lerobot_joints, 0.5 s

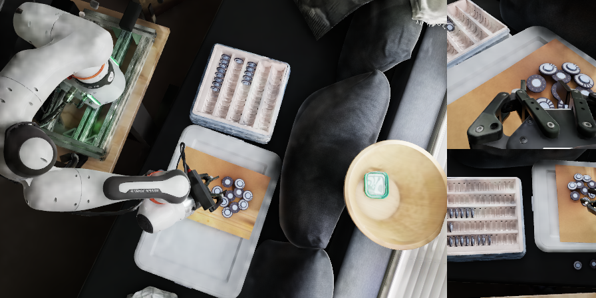R joints -92 76 45 -121 -3 161 67, 486 -174 -121, 47 60 -65, 77 -64 -4, 53. Camera 553 -318 1200, -7 20 -98, 94 34 0
{"j1.pos": -91.6, "j2.pos": 75.8, "j3.pos": 45.2, "j4.pos": -120.7, "j5.pos": -3.2, "j6.pos": 161.3, "j7.pos": 67.3, "grip.pos": 61}

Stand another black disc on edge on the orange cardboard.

{"j1.pos": -85.5, "j2.pos": 78.3, "j3.pos": 44.1, "j4.pos": -114.0, "j5.pos": -6.0, "j6.pos": 155.9, "j7.pos": 66.0, "grip.pos": 61}
